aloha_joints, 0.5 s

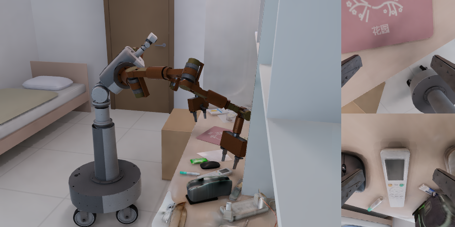R joints 66 25 -55 -60 113 74 -18, 728 -728 64, -20 -8 -98, 37 -93 0, 84. L joints -35 108 -16 -52 -62 88 -32, 687 -181 105, 12 -18 -98, -80 -60 1, 84. Base. Camera 269 -2120 861, 10 93 -34, 99 -11 0
[-0.604, 1.890, -0.278, -0.912, -1.080, 1.528, -0.555, 1.00, 1.147, 0.440, -0.956, -1.045, 1.979, 1.295, -0.312, 1.00, 0.000, 0.000, 0.000]

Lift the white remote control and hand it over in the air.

[-0.604, 1.890, -0.278, -0.912, -1.080, 1.528, -0.555, 1.00, 1.155, 0.419, -0.969, -1.087, 1.963, 1.271, -0.310, 0.86, 0.000, 0.000, 0.000]
